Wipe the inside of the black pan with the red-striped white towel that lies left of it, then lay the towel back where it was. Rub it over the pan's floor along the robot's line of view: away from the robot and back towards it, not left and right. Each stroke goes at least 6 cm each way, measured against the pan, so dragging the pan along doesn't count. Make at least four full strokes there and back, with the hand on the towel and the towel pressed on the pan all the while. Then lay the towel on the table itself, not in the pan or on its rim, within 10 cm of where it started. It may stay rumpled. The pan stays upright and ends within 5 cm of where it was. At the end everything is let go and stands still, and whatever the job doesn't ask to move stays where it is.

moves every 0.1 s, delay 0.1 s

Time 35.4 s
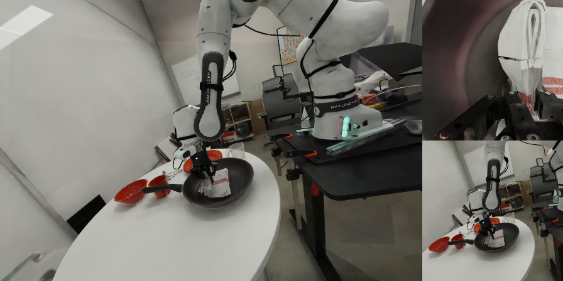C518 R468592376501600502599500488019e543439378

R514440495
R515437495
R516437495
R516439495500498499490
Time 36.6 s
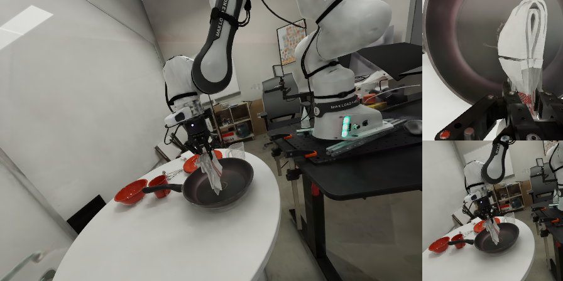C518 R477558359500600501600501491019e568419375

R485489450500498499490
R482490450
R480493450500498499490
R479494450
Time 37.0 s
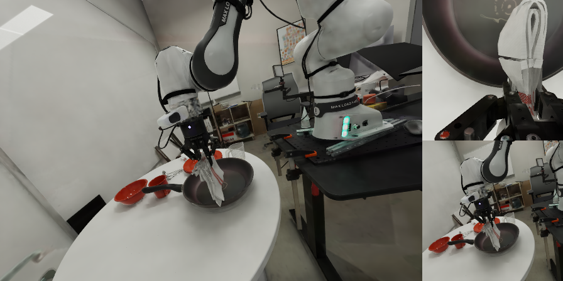C518 R477556346499600500600501493019e567420372

R479495449500498499490
R479495448
R479494447500498499490
R479494447
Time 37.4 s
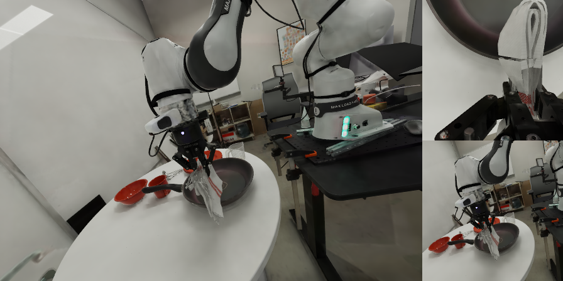C518 R475557332499600500600501494019e564422368

R479496447500498499490
R479497447
R480506451
R480515455
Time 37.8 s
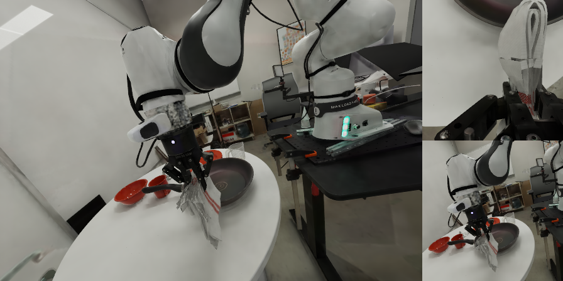C518 R473557318499600500600501496019e561426363

R480527468
R479536479
R472539488
R464539491
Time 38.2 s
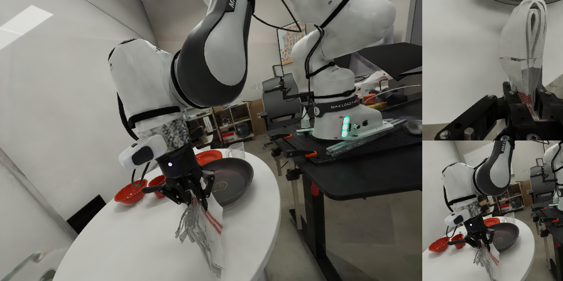C518 R471566311501600501600499496019e555432358

R456536492
R451534492
R449533492
R448533492
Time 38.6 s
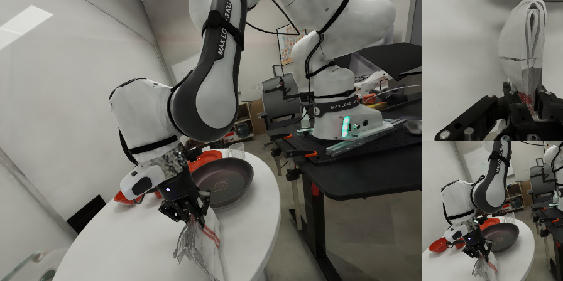C518 R464577311501600501600499495019e547441355

R459523491498497501490
R461522491498497501490
R464519492499497501490
R465518493
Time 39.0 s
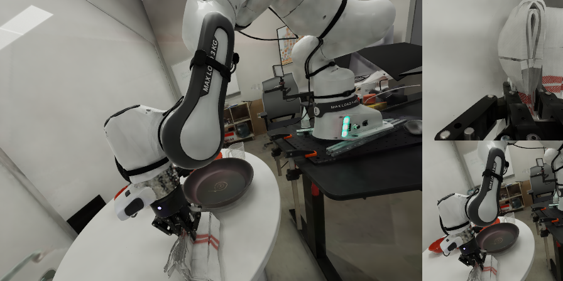C518 R456586311500600501600500494019e541451354

R472513494
R475512494
R477509495
R477507495
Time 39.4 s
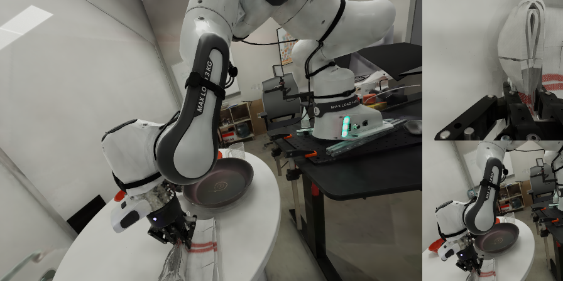C518 R451591310499600501600501495019e538457353

R479505496
R480505496
R481504497
R482504497
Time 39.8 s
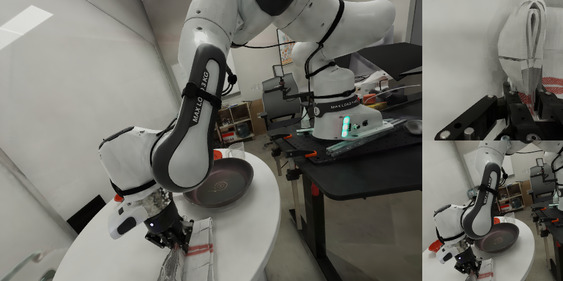C518 R448594310499600501600501495019e536462352

R482504497
R484504497
R486503497
R488503497
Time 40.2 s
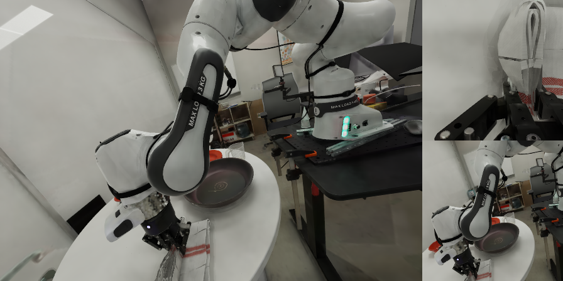C518 R446595310499600501600501495019e535463352

R490503498
R490503498
R491503498
R491502498
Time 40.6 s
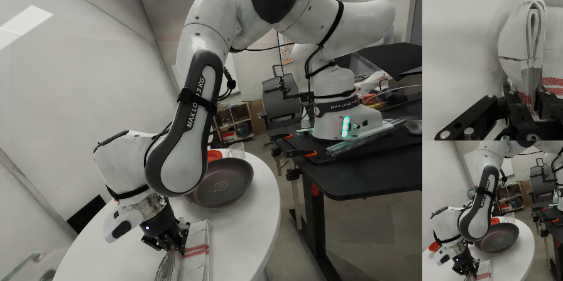C518 R445595310499600501600501495019e535464352

R491502498
R492502498
R492502498
R492499498498499499514
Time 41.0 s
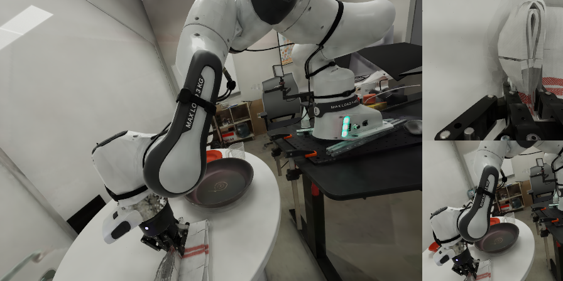C518 R445595310500600501600500496019e535465352

R492496498498499499511
R492495498498499499531
R494494497498499499524
R495490496498499499540
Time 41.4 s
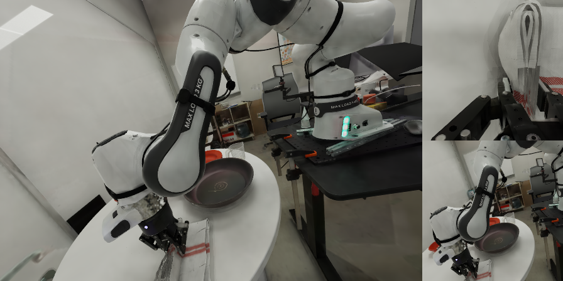C518 R444595310499600501600501496033e535465352

R495485495498499499534
R495473495498499499540
R495460495498499499535
R496439495498499499526
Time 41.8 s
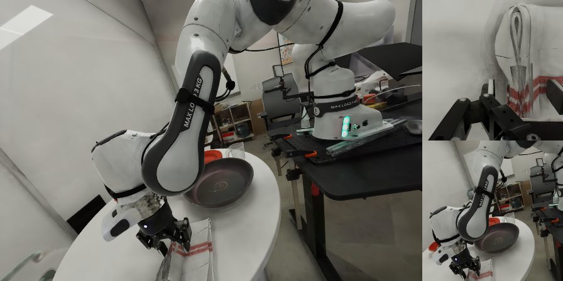C518 R444594310499600501600501495067e535464353

R498423495498499499517
R500412496498499499508
R504409497
R507432499
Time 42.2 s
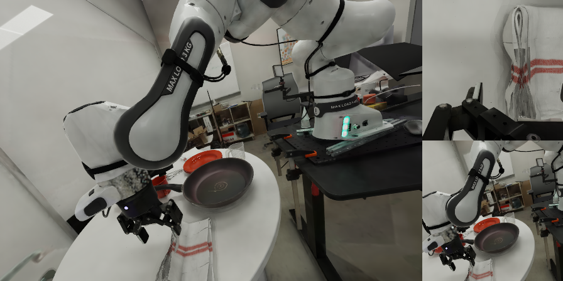C518 R441576309498600501600502495088e538456354

R509457500498499498500
R510479500498499498500
R509491499498499498500
R507493498498499498500
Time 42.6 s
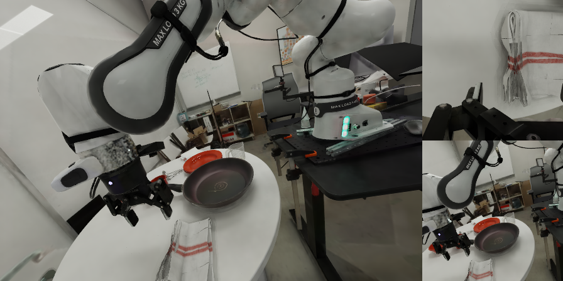C518 R442564310499600502600501495088e541449355

R504491497498499498500
R502489497
R502490498
R501493498
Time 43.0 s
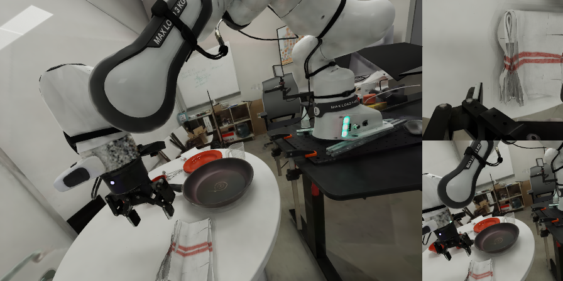C518 R443563310500600501600500496088e541448356

R501497499
hold
R501502499
R500502500
